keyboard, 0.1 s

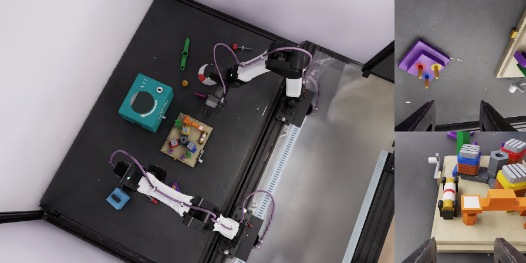R 55 1307 363, -42 37 -83, -90 -3 44, 40. L -126 1247 91, 32 94 10, 29 -19 94, 32. Camera 1369, 0 98 22, 100 0 0

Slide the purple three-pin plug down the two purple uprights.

R> x1 L> a3 f1 s6 k1 q4 l1 x1
